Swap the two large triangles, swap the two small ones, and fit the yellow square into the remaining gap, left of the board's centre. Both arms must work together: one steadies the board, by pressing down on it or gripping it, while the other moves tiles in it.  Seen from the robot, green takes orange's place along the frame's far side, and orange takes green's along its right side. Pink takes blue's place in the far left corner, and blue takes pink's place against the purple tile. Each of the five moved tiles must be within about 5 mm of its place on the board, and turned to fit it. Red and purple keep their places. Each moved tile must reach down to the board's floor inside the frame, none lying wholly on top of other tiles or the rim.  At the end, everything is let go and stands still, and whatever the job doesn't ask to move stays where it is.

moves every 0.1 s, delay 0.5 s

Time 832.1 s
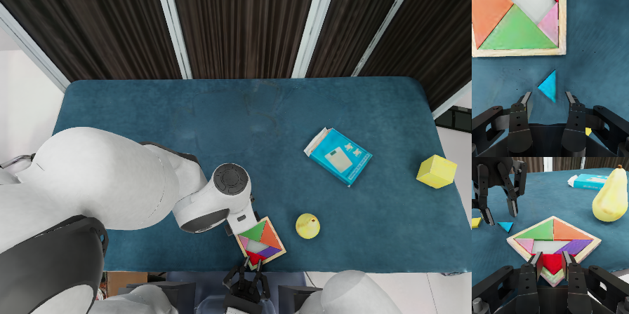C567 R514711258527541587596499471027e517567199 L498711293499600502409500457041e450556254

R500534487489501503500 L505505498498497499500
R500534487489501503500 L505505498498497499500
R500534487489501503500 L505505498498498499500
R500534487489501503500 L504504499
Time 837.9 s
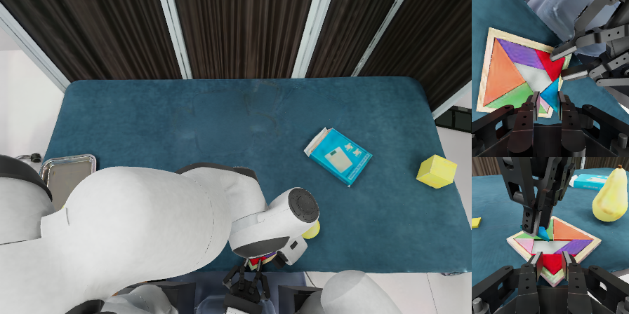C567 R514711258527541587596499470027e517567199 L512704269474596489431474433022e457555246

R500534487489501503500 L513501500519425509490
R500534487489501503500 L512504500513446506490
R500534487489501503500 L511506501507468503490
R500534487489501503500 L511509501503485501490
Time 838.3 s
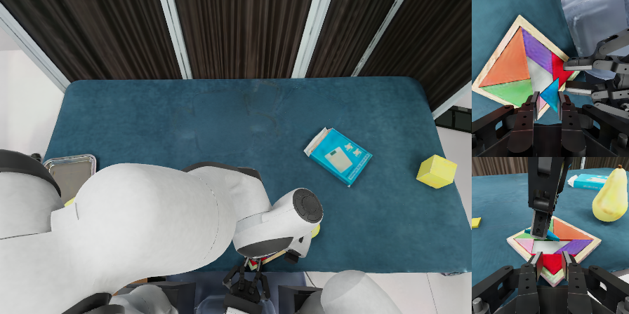C567 R514711258527541587596499470027e517567199 L513705269473596488478482404022e458555247

R500534487489501503500 L512511501501492500490
R500534487489501503500 L512511500500495499490
R500534487489501503500 L513510500499496499490
R500534487489501503500 L513509501500497499490
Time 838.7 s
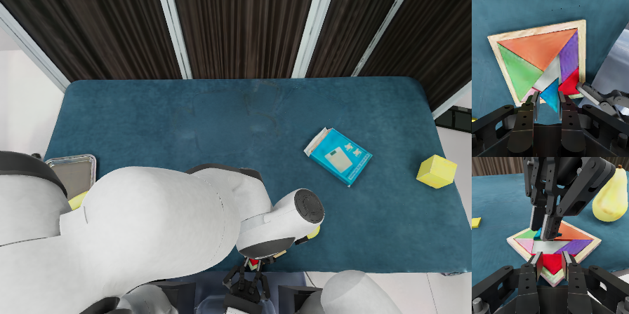C567 R514711258527541587596499470027e517567199 L513705268473596488536499407022e459555247

R500534487489501502500 L514508502500497498490
R500534487489501503500 L514507502
R500534487489501503500 L514507502
R500534487489501502500 L512507502
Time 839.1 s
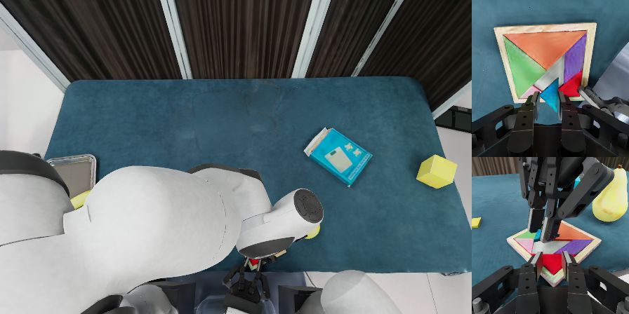C567 R514711258527541587596499470027e517567199 L513706268472595487541500409022e460556247

R500534487489501503500 L509506501
R500534487489501503500 L505504500
R500534487489501503500 L502502500
R500534487489501503500
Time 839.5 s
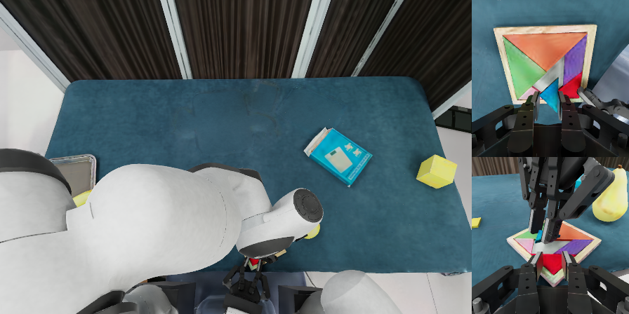C567 R514711258527541587596499470027e517567199 L514706268474596487543500410022e460556249

R500534487489501503500 L498498501
R500534487489501503500 L498497502
R500534487489501503500 L498497501
R500534487489501503500 L498497501
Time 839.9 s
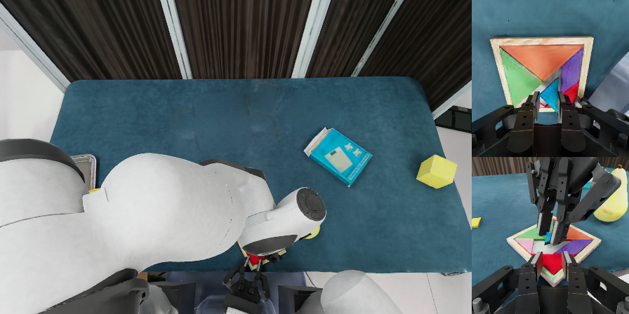C567 R514711258527541587596499470027e517567199 L517709268474596486544498410022e461558251

R500534487489501503500 L498497501
R500534487489501502500 L498497501
R500534487489501502500 L498497501
R500534487489501503500 L498497501
R500534487489501503500 L498497501
R500534487489501503500 L498498501
R500534487489501503500 L498499500
R500534487489501503500 L497500499
R500534487489501503500 L497500498
R500534487489501503500 L497501498
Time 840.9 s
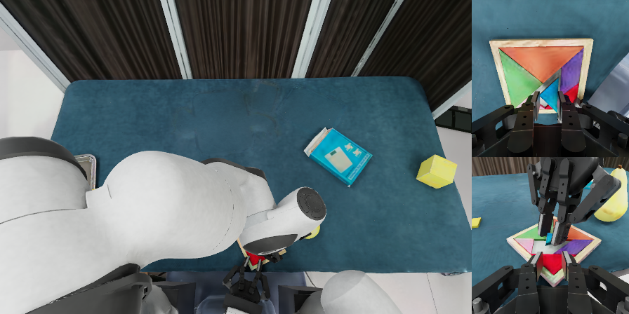C567 R514711258527541587596499470027e517567199 L517708269475596486544499410022e461558252

R500534487489501503500 L498500498
R500534487489501503500
R500534487489501502500
R500534487489501502500
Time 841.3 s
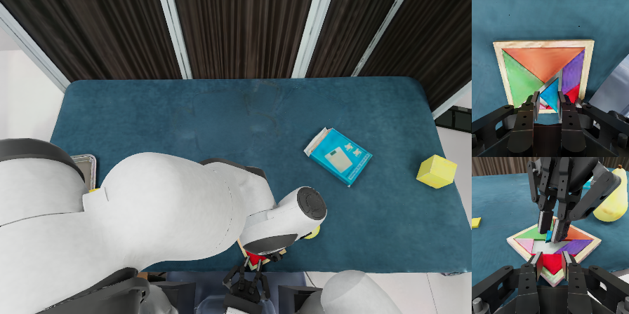C567 R514711258527541587596499470027e517567199 L517708269475596487544499410022e461557251

R500534487489501503500
R500534487489501503500 L501502500
R500534487489501503500 L501505499
R500534487489501503500 L501507500
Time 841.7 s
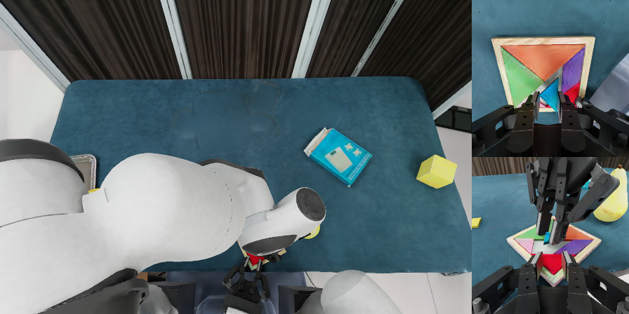C567 R514711258527541587596499470027e517567199 L516708269474596487543499410022e461557251

R500534487489501503500 L501508499
R500534487489501503500 L501509500
R500534487489501503500 L502509500
R500534487489501503500 L503509500
R500534487489501503500 L503509500
R500534487489501503500 L503509499
R500534487489501503500 L503509499
R500534487489501503500 L503509499
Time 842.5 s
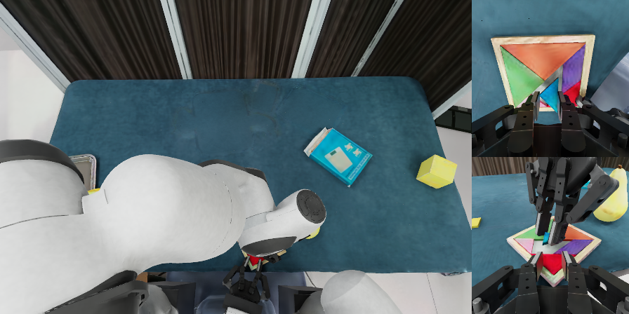C567 R514711258527541587596499470027e517567199 L516708269474596488542500409022e461557251

R500534487489501503500 L503508499
R500534487489501503500 L503507499
R500534487489501503500 L503505499
R500534487489501503500 L504502500
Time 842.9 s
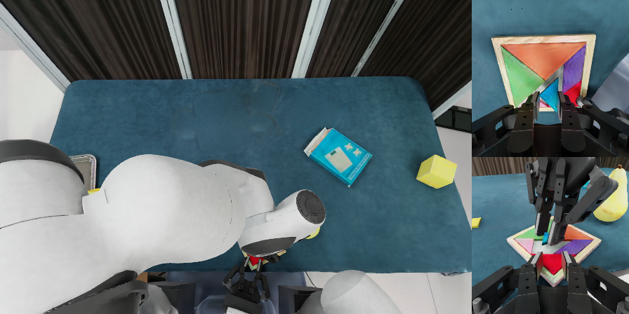C567 R514711258527541587596499470027e517567199 L516708269474596488542501409022e461557251

R500534487489501503500 L504500501
R500534487489501503500 L504498502
R500534487489501503500 L503498502
R500534487489501503500 L501499501
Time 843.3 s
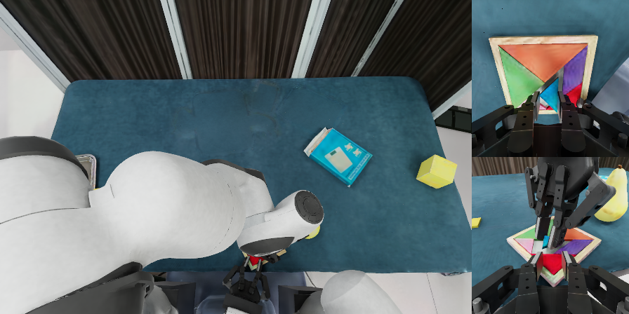C567 R514711258527541587596499470027e517567199 L515711268474596487543499410022e462558253

R500534487489501503500
R500534487489501503500
R500534487489501503500
R500534487489501503500
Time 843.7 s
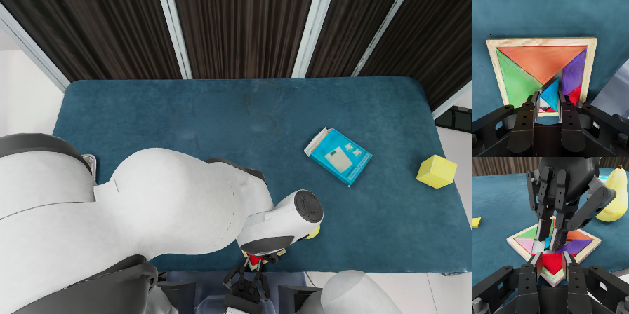C567 R514711258527541587596499470027e517567199 L516711269475596487543499410022e462559254

R500534487489501503500
R500534487489501503500
R500534487489501503500 L502499500
R500534487489501503500 L505498501
R500534487489501503500 L507499501
R500534487489501503500 L509499500
R500534487489501503500 L509500500
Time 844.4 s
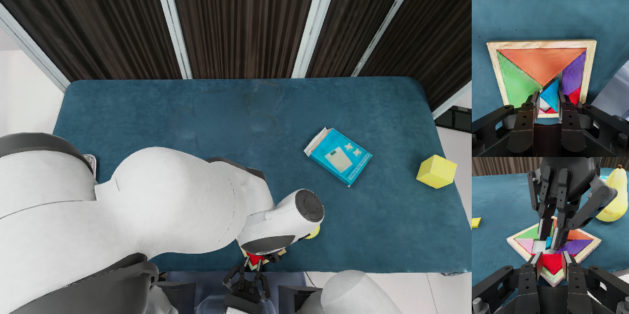C567 R514711258527541587596499470027e517567199 L517711269475596487543499410022e462559254

R500534487489501503500 L510501500
R500534487489501503500 L508501500
R500534487489501503500 L507501500
R500534487489501503500 L504501500
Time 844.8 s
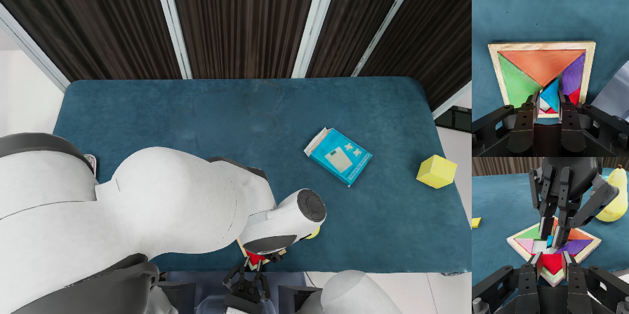C567 R514711258527541587596499470027e517567199 L518710269474596487543499410022e463559254

R500534487489501503500 L503501500
R500534487489501503500
R500534487489501503500
R500534487489501503500
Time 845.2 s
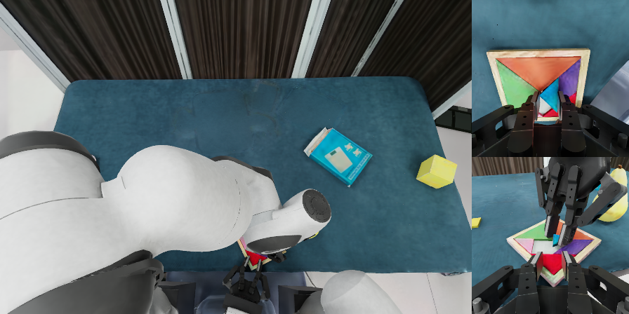C567 R514711258527541587596499470027e517567199 L520710269474596487543499410022e463560255

R500534487489501503500
R500534487489501503500
R500534487489501503500
R500534487489501503500
R500534487489501503500
R500534487489501503500 L501500501500500500514
R500534487489501503500 L501500501500500500513
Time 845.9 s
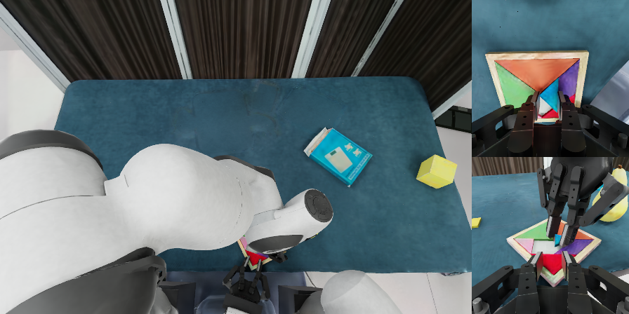C567 R514711258527541587596499470027e517567199 L520710269474596487543499410022e464560255

R500534487489501503500 L501500501500500500513
R500534487489501503500 L501500501500500500508
R500534487489501503500 L499492500
R500534487489501503500 L497484500
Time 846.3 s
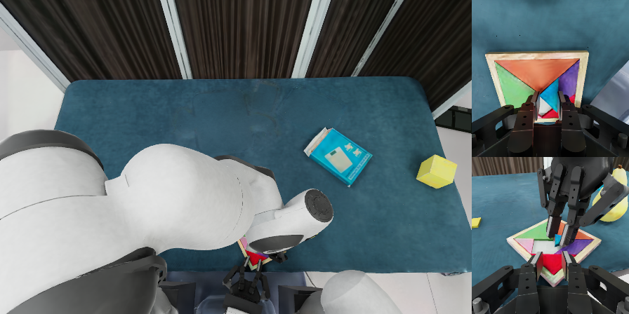C567 R514711258527541587596499470027e517567199 L520710269474596487543499410022e464560255

R500534487489501503500 L496480499
R500534487489501503500 L496478499
R500534487489501503500 L491479501500498500515
R500534487489501503500 L486482504501496499515
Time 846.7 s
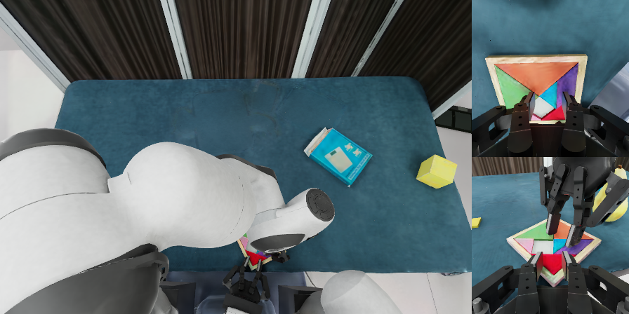C567 R514711258527541587596499470027e517567199 L522711269474596487543499410035e464560256

R500534487489501503500 L475485513502490497515
R500534487489501503500 L465488519502485496500
R500534487489501503500 L456490524504480494500
R500534487489501503500 L451491528506478493500
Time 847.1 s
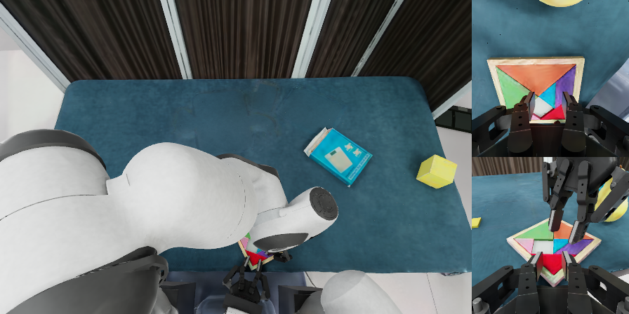C567 R514711258527541587596499470027e517567199 L523708269474596486544499410035e464560255

R500534487489501503500 L449492529507477493500
R500534487489501503500 L448491529508476494500
R500534487489501503500 L449491528509476494500
R500534487489501503500 L450491528509476495500
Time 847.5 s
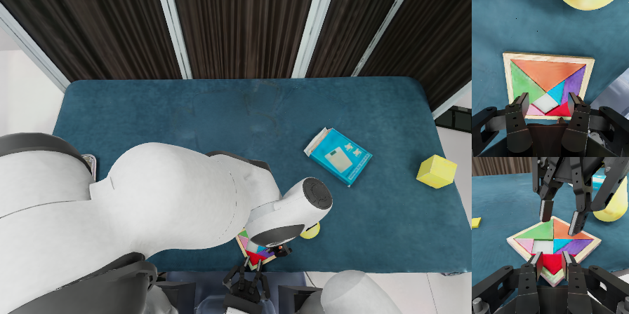C567 R514711258527541587596499470027e517567199 L519707274478596484556499417050e461558253

R500534487489501503500 L451491528510475495500
R500534487489501503500 L451491527510475496500
R500534487489501503500 L451492527511474497500
R500534487489501503500 L453492525510475497500
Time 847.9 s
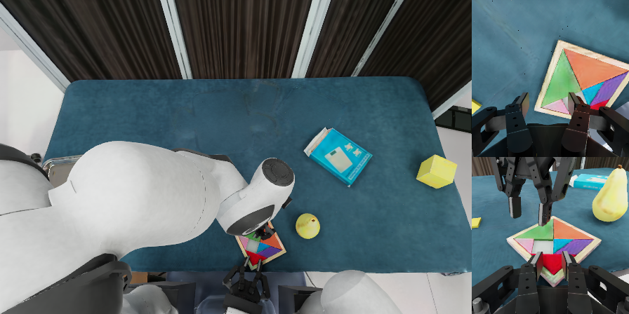C567 R514711258527541587596499470027e517567199 L508707284488598484575498434050e456555250

R500534487489501503500 L463492517508480498500
R500534487489501503500 L467493513508483499500
R500534487489501502500 L472495511508485499500
R500534487489501503500 L473496510507486499500
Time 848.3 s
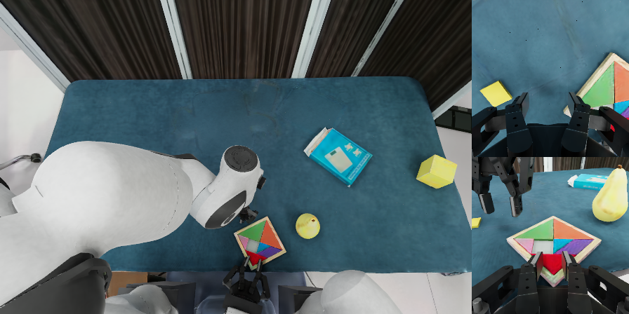C567 R514711258527541587596499470027e517567199 L496707293495599488589499454050e452554248

R500534487489501503500 L474496508507489500500
R500534487489501503500 L476499506506492500500
R500534487489501503500 L480501503505494501500
R500534487489501503500 L483503501504495500500
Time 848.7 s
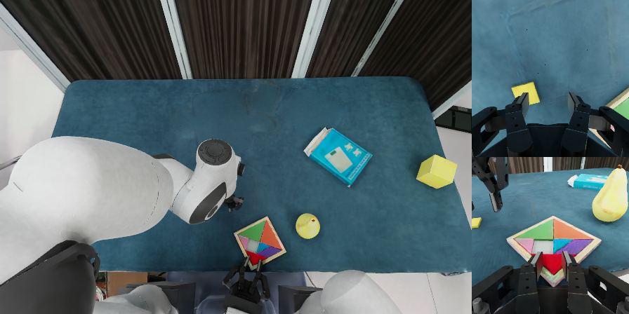C567 R514711258527541587596499470027e517567199 L489707299499600493596499472050e450554248

R500534487489501503500 L485505500504495500500
R500534487489501503500 L488505499503496499500
R500534487489501503500 L490507498502497499500
R500534487489501503500 L492508497
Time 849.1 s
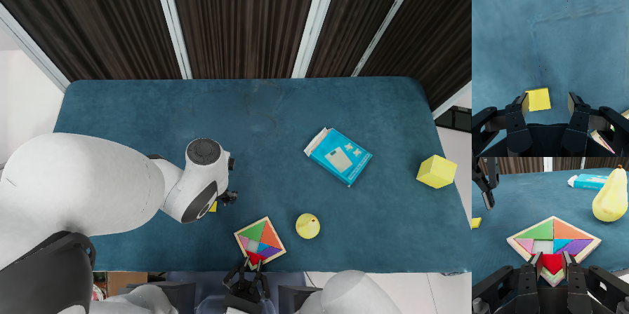C567 R514711258527541587596499470027e517567199 L484708303500600496598500481050e448554248

R500534487489501503500 L493506497
R500534487489501503500 L494504497
R500534487489501503500 L495501497
R500534487489501503500 L495499498
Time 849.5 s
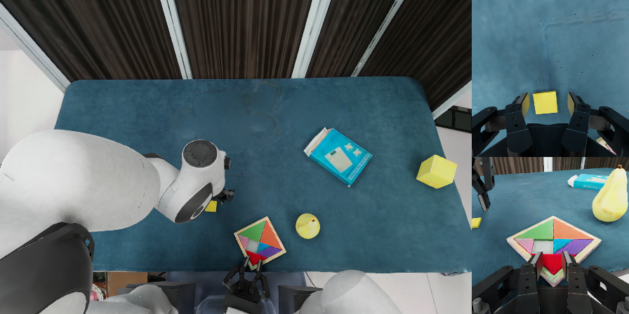C567 R514711258527541587596499470027e517567199 L482709303499600498599501484050e448554250

R500534487489501503500 L495499499
R500534487489501503500 L495499499
R500534487489501503500 L495499498
R500534487489501503500 L495499497
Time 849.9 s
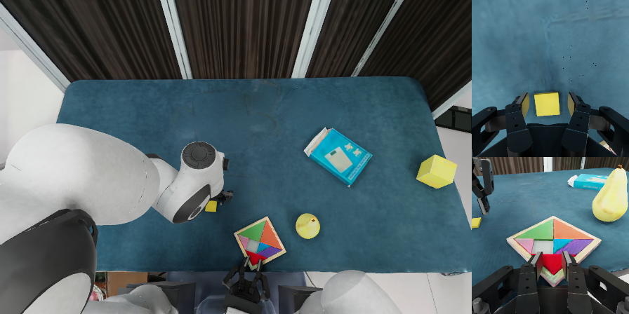C567 R514711258527541587596499470027e517567199 L482711303499600497599501485050e448555252

R500534487489501503500 L495498497
R500534487489501503500 L497498499
R500534487489501503500 L498497500
R500534487489501503500 L499496501
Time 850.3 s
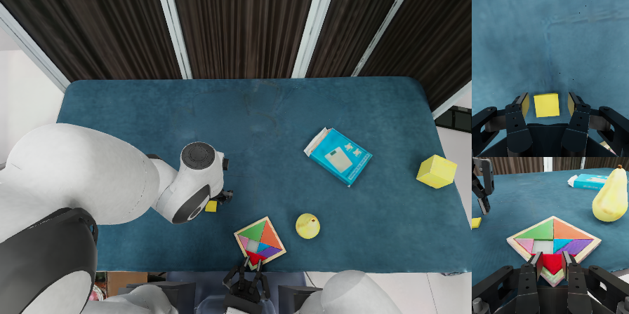C567 R514711258527541587596499470027e517567199 L482711303500600499599500485050e448555252

R500534487489501503500 L500496501
R500534487489501503500 L500496500
R500534487489501503500 L500497500
R500534487489501503500 L500498499
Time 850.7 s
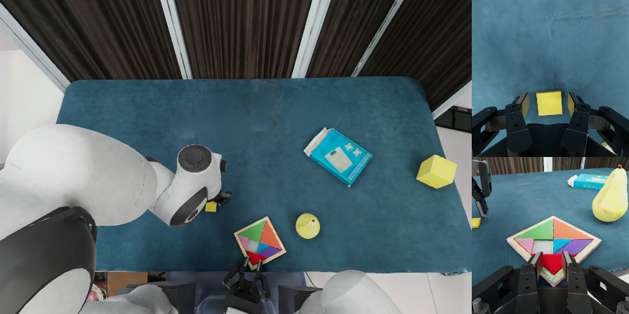C567 R514711258527541587596499470027e517567199 L480711302500600499599500486050e447555252

R500534487489501503500
R500534487489501503500
R500534487489501503500
R500534487489501503500
R500534487489501503500
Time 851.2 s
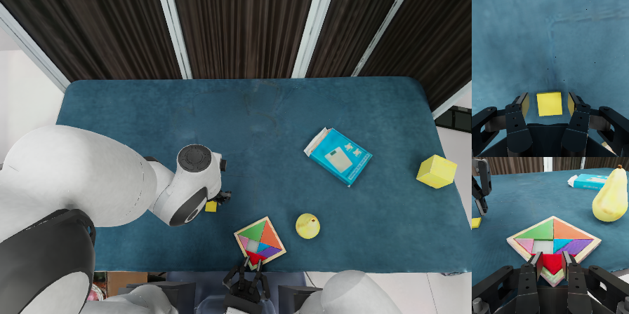C567 R514711258527541587596499470027e517567199 L481711303500600500599500485050e447554251

R500534487489501503500
R500534487489501503500 L500503501500495500500
R500534487489501503500 L500505502500490500500
R500534487489501503500 L500507502500491500500
R500534487489501503500 L500509502500494500500
R500534487489501503500 L502510501500497500500
R500534487489501503500 L504511500
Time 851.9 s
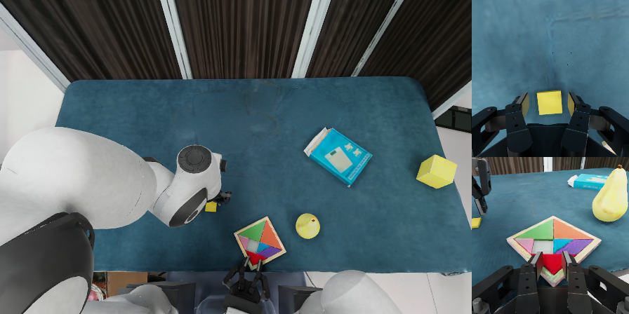C567 R514711258527541587596499470027e517567199 L481710303500600500599500486050e447554251

R500534487489501503500 L506512500
R500534487489501503500 L506512500
R500534487489501503500 L506512500
R500534487489501503500 L506512500
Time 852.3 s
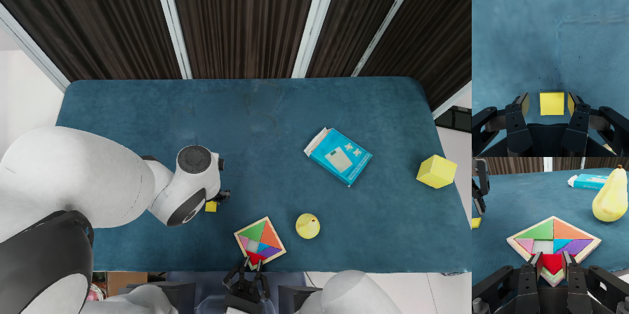C567 R514711258527541587596499470027e517567199 L479711303499600500600501492050e447554251

R500534487489501503500 L506511501
R500534487489501503500 L507511501
R500534487489501503500 L507511501
R500534487489501503500 L506510501
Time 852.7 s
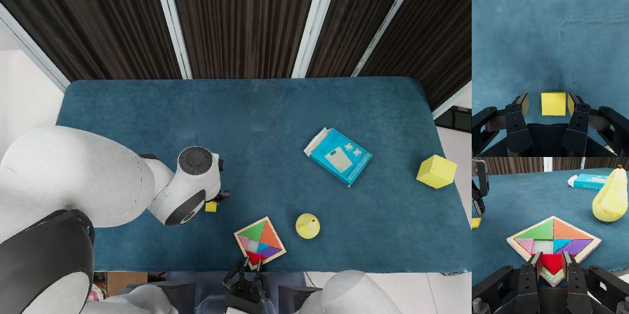C567 R514711258527541587596499470027e517567199 L479711303498600501600502493050e447554251

R500534487489501503500 L505508501
R500534487489501503500 L503504503
R500534487489501503500 L502501505
R500534487489501503500 L501498505
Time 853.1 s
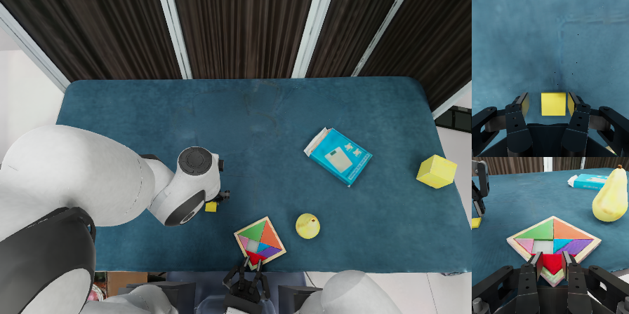C567 R514711258527541587596499470027e517567199 L479712303499600501600502493050e447555252

R500534487489501503500 L500497503
R500534487489501503500 L500498500
R500534487489501503500 L499498499
R500534487489501503500 L499498498
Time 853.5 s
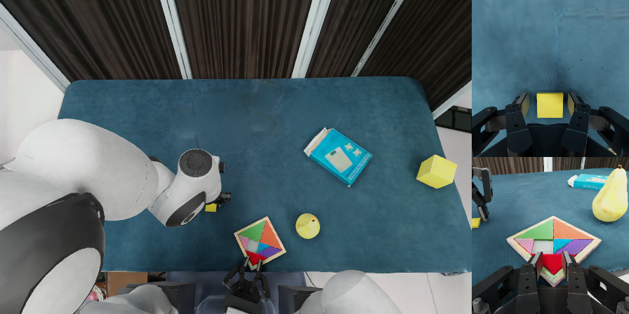C567 R514711258527541587596499470027e517567199 L480714302500600499600500494050e448556255

R500534487489501503500 L499498498
R500534487489501503500 L499498498
R500534487489501503500 L499498498
R500534487489501503500 L499498498
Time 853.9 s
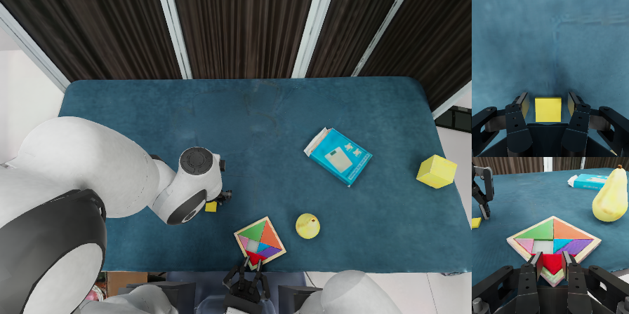C567 R514711258527541587596499470027e517567199 L481714303500600500600500494050e448556256

R500534487489501503500 L499498498
R500534487489501503500 L499498498
R500534487489501503500 L499498499
R500534487489501503500 L499498499
R500534487489501503500 L499498499
R500534487489501503500 L499498500
R500534487489501503500 L499498500
R500534487489501503500 L499497500
R500534487489501503500 L499496500
R500534487489501503500 L499497499
R500534487489501503500 L499499499
R500534487489501503500 L498500499
R500534487489501503500 L498501498
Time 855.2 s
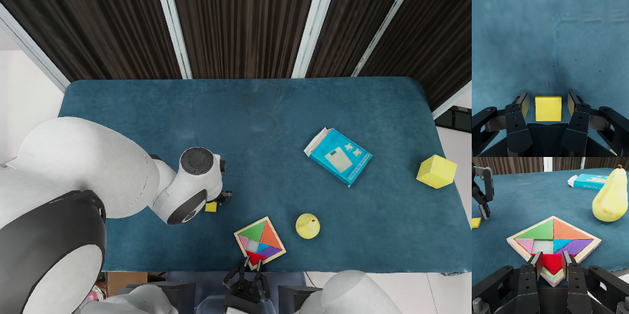C567 R514711258527541587596499470027e517567199 L481714303500600500600500493050e448556255

R500534487489501503500 L498501498
R500534487489501503500 L498501499
R500534487489501503500
R500534487489501503500
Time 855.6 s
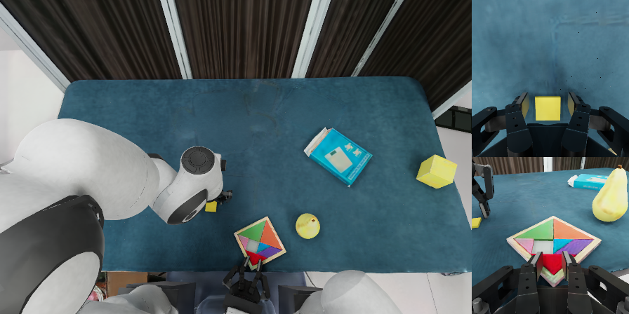C567 R514711258527541587596499470027e517567199 L481713304499600500600501493050e448556255

R500534487489501503500
R500534487489501503500
R500534487489501503500 L501500500500500499460
R500534487489501503500 L501500500500501499460
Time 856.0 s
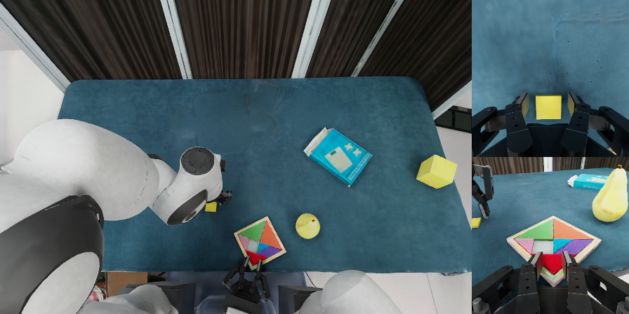C567 R514711258527541587596499470027e517567199 L481713303499600500600501493050e448556255

R500534487489501503500 L500500500500501500460
R500534487489501503500 L500500501500501500465
R500534487489501503500 L500501501500501500469
R500534487489501503500 L500501501500501500469
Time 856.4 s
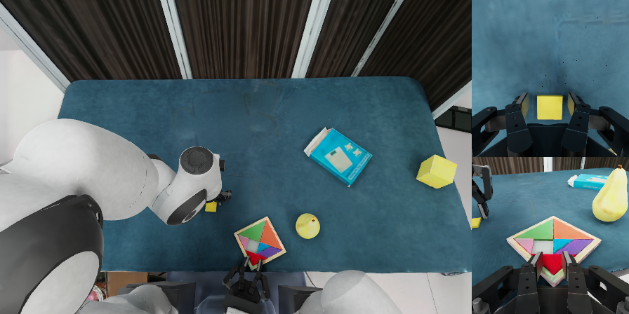C567 R514711258527541587596499470027e517567199 L480713303499600500600501495050e448556255

R500534487489501503500 L500501501500501500469
R500534487489501503500 L500501501
R500534487489501503500 L500501501
R500534487489501503500 L500501501
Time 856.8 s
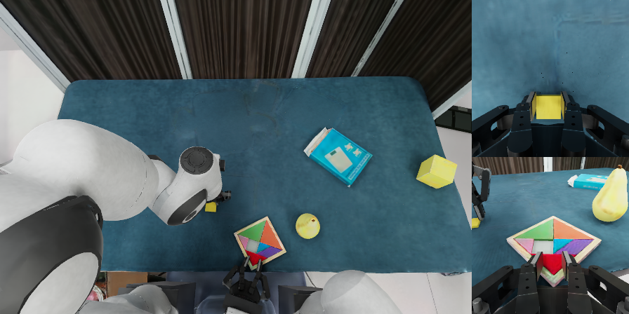C567 R514711258527541587596499470027e517567199 L481713303499600500600500494031e448556254

R500534487489501503500 L500501501
R500534487489501503500 L500501501
R500534487489501503500 L500500500500500500514
R500534487489501503500 L500500500500500500510
